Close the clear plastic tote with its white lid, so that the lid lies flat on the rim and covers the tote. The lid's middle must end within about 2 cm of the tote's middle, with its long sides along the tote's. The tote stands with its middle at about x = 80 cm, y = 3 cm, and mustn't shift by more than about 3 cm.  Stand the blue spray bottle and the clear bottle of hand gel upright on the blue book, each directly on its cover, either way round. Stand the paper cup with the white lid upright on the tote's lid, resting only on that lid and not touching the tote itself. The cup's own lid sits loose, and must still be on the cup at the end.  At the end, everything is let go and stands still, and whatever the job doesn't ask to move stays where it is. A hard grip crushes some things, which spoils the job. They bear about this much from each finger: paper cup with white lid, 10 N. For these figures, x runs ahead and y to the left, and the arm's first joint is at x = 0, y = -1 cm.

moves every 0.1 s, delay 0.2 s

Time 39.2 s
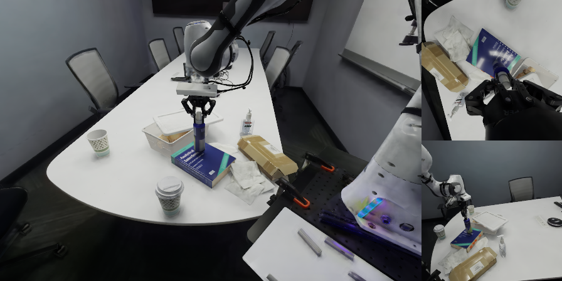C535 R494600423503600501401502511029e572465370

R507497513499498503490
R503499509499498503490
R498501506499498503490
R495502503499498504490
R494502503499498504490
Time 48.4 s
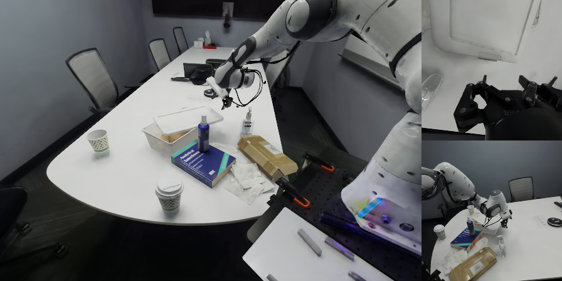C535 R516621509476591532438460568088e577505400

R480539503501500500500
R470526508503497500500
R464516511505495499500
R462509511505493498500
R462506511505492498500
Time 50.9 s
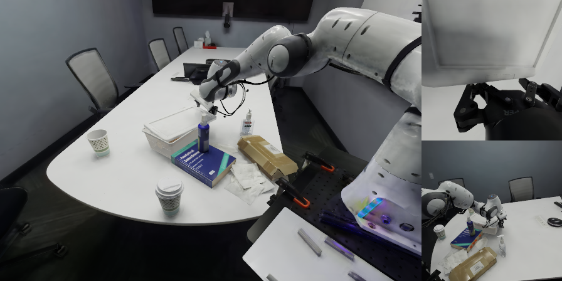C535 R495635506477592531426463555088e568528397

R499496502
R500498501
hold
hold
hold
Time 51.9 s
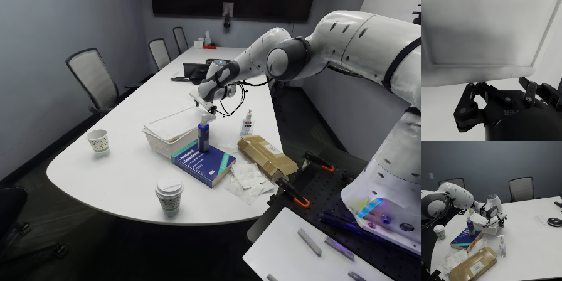C535 R494634507476591532425461554088e568530396

R494500493501495498500
R494500493501495498500
R494500493501495498500
R494500493501495498500
R495500494501496498500
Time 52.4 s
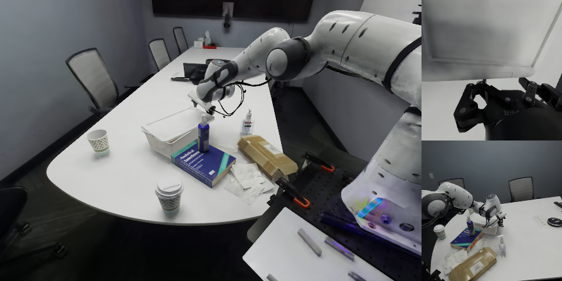C535 R491634505475591532421462548088e567530396

R498500496501498498500
R499500497
R501500498
R501500498
R502500498
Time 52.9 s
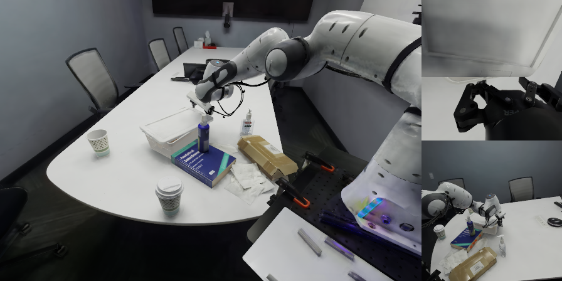C535 R489634504475591532420462546088e566530395

R501500498
R501500498
hold
R500498499
R500498499
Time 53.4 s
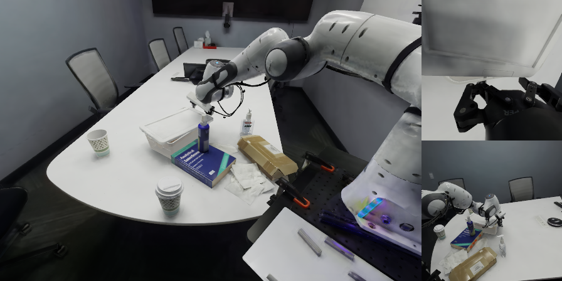C535 R490634504476592532418463545088e566530395

R500498499
R500498499
hold
hold
hold
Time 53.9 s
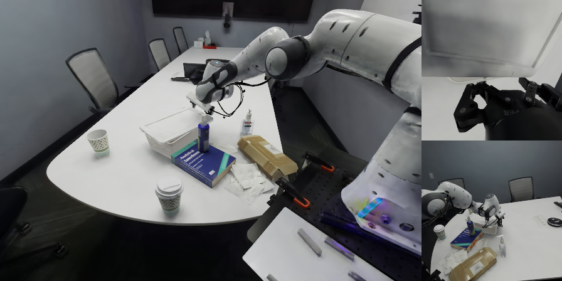C535 R490634504476592532419463545088e566529395

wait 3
R504492507
R509484513500499500500
R514478509499493498500
R519476502498486496500
R521479489497479493500
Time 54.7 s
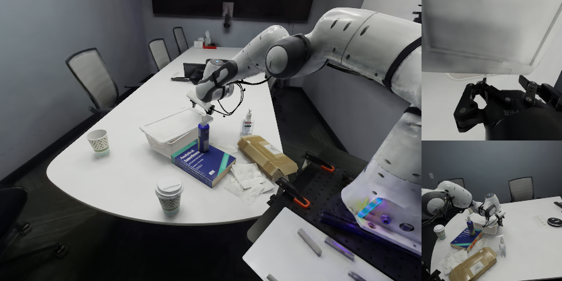C535 R490632505476591533419462545088e567527396

R521481478496475492500
R520483471495473491500
R520483467495472491500
R521483466495471490500
R522483466495471490500
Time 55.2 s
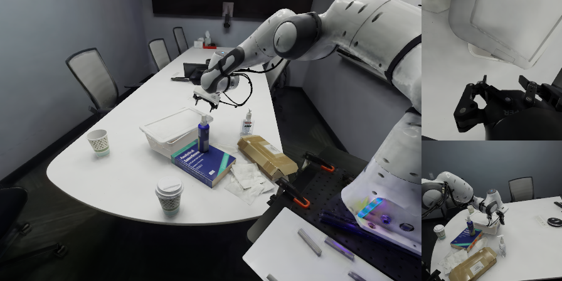C535 R496625503476593528408469524088e571516398

R523484466495471491500
R523485467495471491500
R524488467496471491500
R524489468496472491500
R524492468496472491500
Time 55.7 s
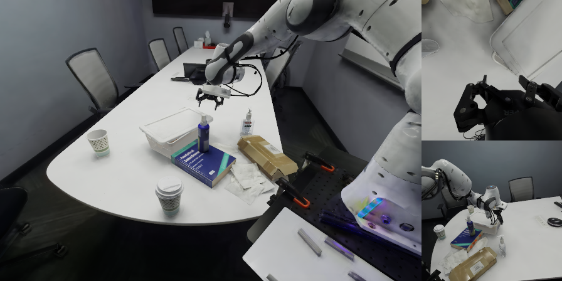C535 R501620493480596517402481492088e576502398

R524493469496472491500
R524494470496471491500
R524496470496471492500
R523497471496472492500
R523498471497472492500
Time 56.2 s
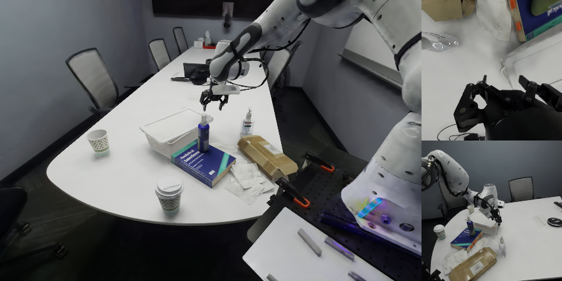C535 R508618481487599508409491461088e580494397

R523498472497472492500
R523498472497472492500
R520504477497475493500
R516509483497478494500
R509521493497485496500
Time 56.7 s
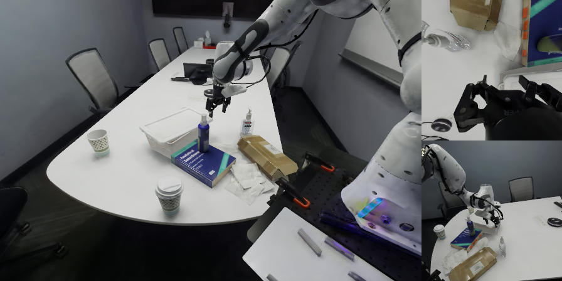C535 R515619471496600503426499433088e582488396

R502530501498491498500
R499526506498495499500
R496521518499497500500
R493515529
R493509530
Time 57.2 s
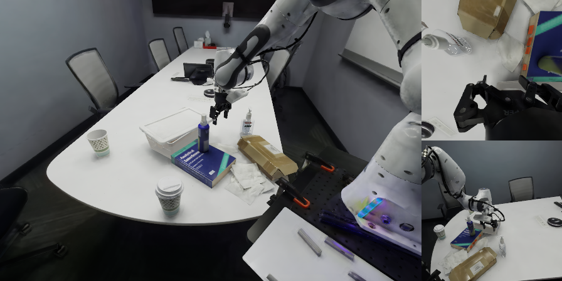C535 R519626465501600500436500423088e582489396

R494507531
R495506529
R496506528
R496506526
R496506523
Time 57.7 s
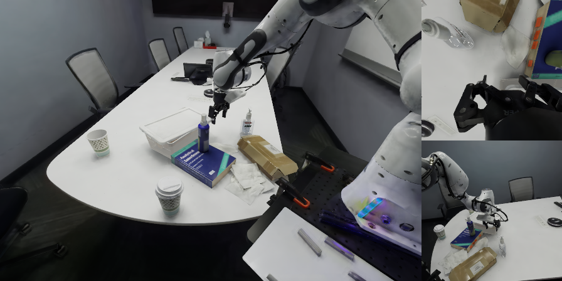C535 R517627471500600501437501423088e581494398

R496506522
R495506521
R495506521
R495506519
R495505516
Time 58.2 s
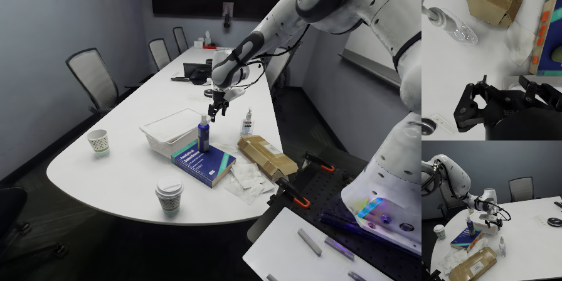C535 R517627476501600501437501422088e581498399

R495505512
R495505510
R496505509
R496504508
R495503508
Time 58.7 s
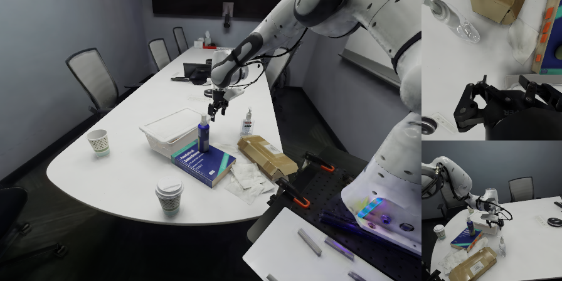C535 R517628478501600501437501422088e580500400

R494499509
R495496509
R497495507
R498496503
R500498500
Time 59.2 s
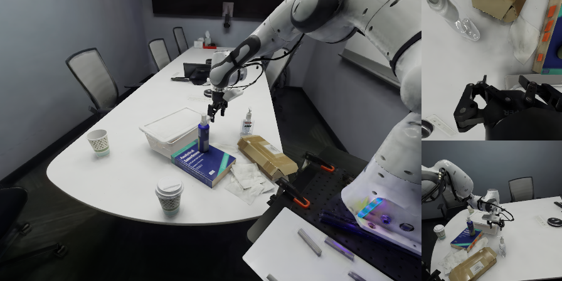C535 R516630480500600500438500422088e580503400

hold
R501500498
R501500498
R501500498
R501500498
R501500498
R501500498
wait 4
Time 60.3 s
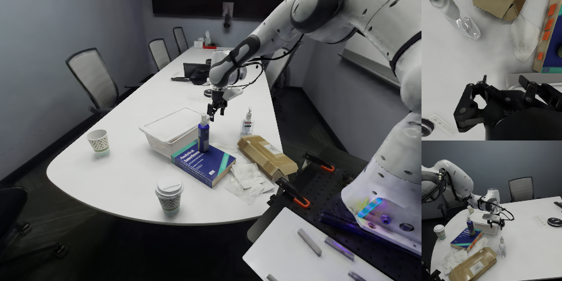C535 R515629481500600500438500422088e580503400

hold
R500498501
R501498501
R503491498
R506484496
R514471493500503500500
R522461491500506500500
R532457492500513500500
R538458493500519500500
R542461494500523500500
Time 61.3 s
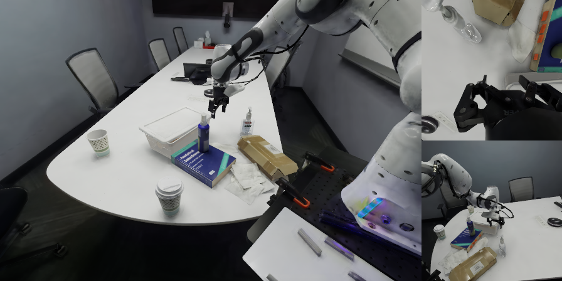C535 R518622480500600500436500424088e582497399

R544464495500525500500
R545468495501525500500
R545470496501526500500
R546474496501526500500
R547477496501526500500
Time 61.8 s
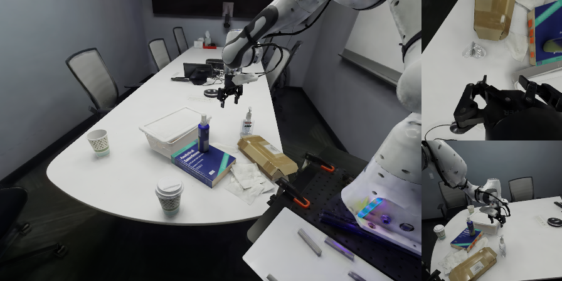C535 R532608479500600499417499444088e589482395

R548482497501526500500
R545487497501524500500
R535492497500518500500
R529495498500516500500
R524498499501515500500
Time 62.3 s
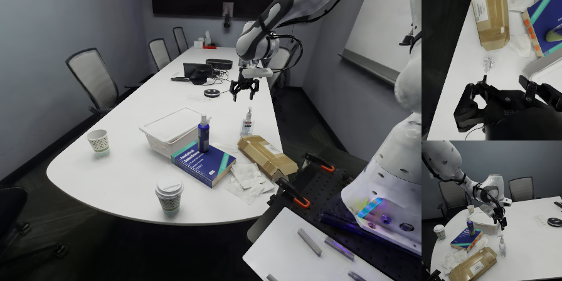C535 R548601479500600499404500473088e594473390

R522499500501514500500
R519499500501512500500
R514499501501509500500
R509502501501508500500
R505505502501507501500
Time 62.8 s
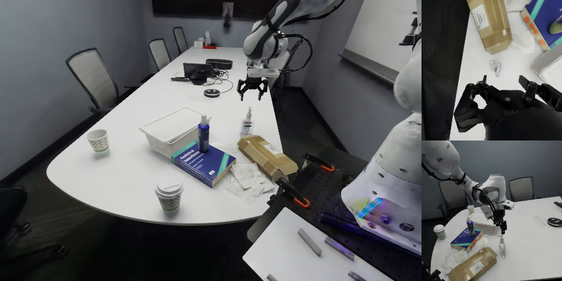C535 R557601478500600499401500489088e597470389

R503508502501508501500
R502509502501508500500
R502511503501508500500
R501510504501506500500
R500509505501504500500
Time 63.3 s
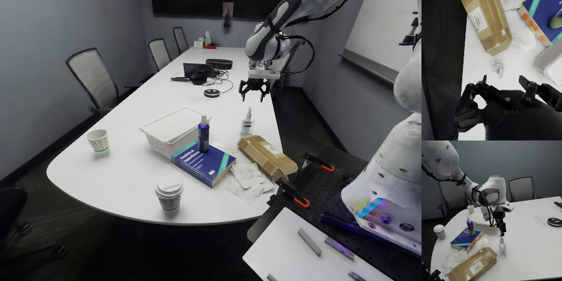C535 R559602478500600499400500498088e597470388

R499507506
R498506506
R498505506
R498505506
R498505505
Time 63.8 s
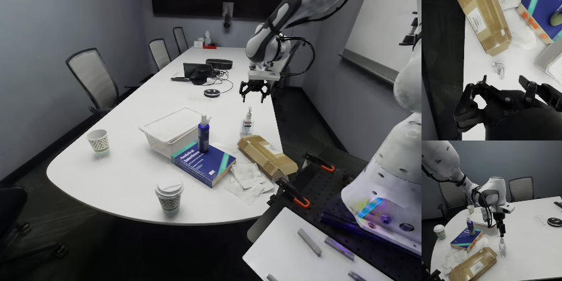C535 R559603477500600499400500502088e597470389

R498504505
R498502504
R499500504
R499499503
hold
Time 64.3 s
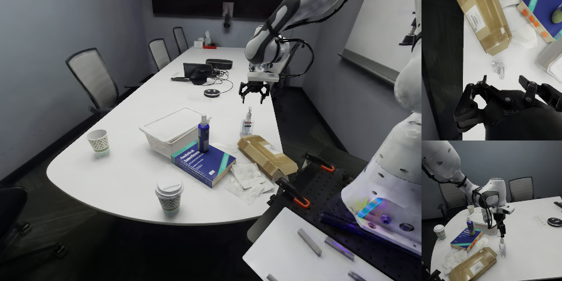C535 R559605478500600500400500503088e596471389

hold
hold
R501500498
R501500498
R501500498
R501500498
R501500498
R501500498
R501500498
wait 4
R500506500500498500471
R500513500500497500471
